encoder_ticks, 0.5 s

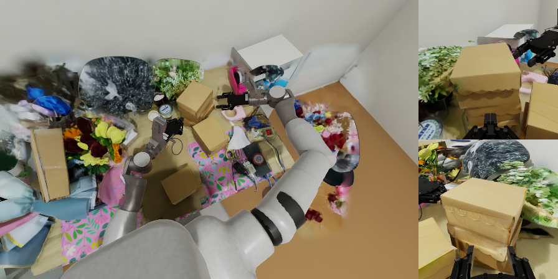R joints 22 67 -27 -55 59 -14 71, 488 -420 168, 58 77 -26, 80 -60 -1, 49. L joints -29 -1 46 -75 -10 13 -22, 499 -222 165, 43 -89 -16, -90 -42 -9, 0. Camera 73 -107 861, 36 -22 -91, -53 -85 0
2293,2808,1740,1419,2714,1892,2860,49,1720,2041,2569,1191,1933,2198,1796,0

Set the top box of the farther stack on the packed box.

2320,2781,1738,1461,2704,1885,2867,50,1689,2039,2600,1230,1909,2168,1815,0
